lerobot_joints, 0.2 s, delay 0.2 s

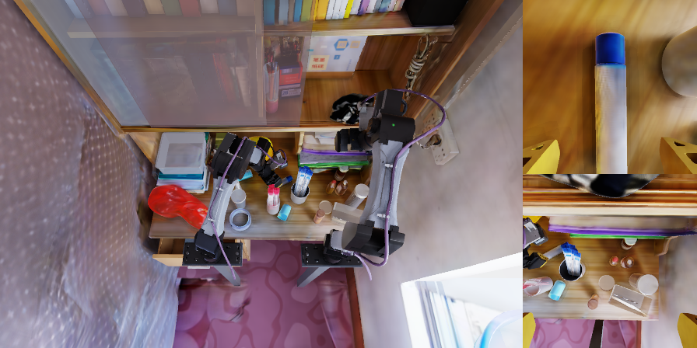R joints -13 77 97 -84 -6 -12, 271 -255 478, 45 0 -89, 1 -100 0, 93. L joints -22 139 74 -15 27 32, 361 -17 57, -1 -49 -87, -83 -48 28, 63. Camera -195 22 1166, 46 2 -89, 1 -100 -1
{"right_j1.pos": -12.7, "right_j2.pos": 76.9, "right_j3.pos": 97.5, "right_j4.pos": -84.4, "right_j5.pos": -5.5, "right_j6.pos": -11.9, "right_grip.pos": 100, "left_j1.pos": -22.4, "left_j2.pos": 138.5, "left_j3.pos": 74.1, "left_j4.pos": -14.7, "left_j5.pos": 27.3, "left_j6.pos": 31.8, "left_grip.pos": 68}

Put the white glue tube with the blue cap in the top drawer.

{"right_j1.pos": -12.7, "right_j2.pos": 76.9, "right_j3.pos": 97.5, "right_j4.pos": -84.4, "right_j5.pos": -5.5, "right_j6.pos": -11.9, "right_grip.pos": 100, "left_j1.pos": -23.8, "left_j2.pos": 140.9, "left_j3.pos": 75.3, "left_j4.pos": -12.7, "left_j5.pos": 26.4, "left_j6.pos": 30.3, "left_grip.pos": 63}
